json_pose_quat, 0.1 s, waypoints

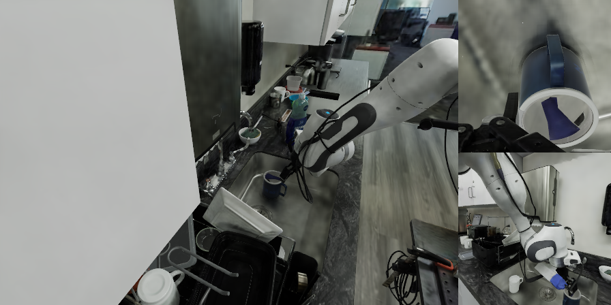R 640 -276 10, 26 -9 -96, 31 95 -1, 86. Camera 500 473 667, 40 -70 -59, -87 -49 -2
{"arm": {"position": [0.640, -0.276, 0.010], "rotation": [0.135, 0.153, 0.979, -0.025], "gripper": 0.086}}

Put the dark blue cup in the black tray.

{"arm": {"position": [0.645, -0.285, -0.030], "rotation": [0.134, 0.154, 0.979, -0.025], "gripper": 0.049}}
